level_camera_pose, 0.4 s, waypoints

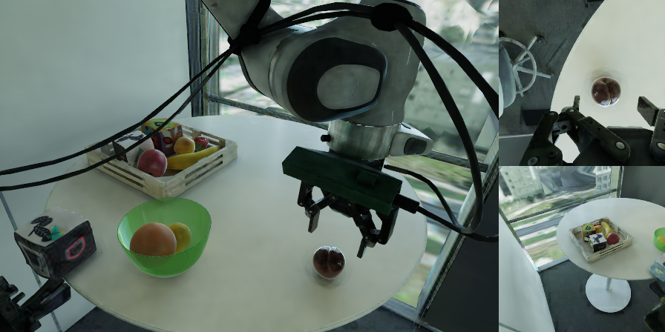R 157 348 378, 0 100 -2, -78 1 63, 82. Camera 430, 2 49 87, 100 -4 0
R539587344500600498422501563082

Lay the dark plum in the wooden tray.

R539603346500600500422500562082
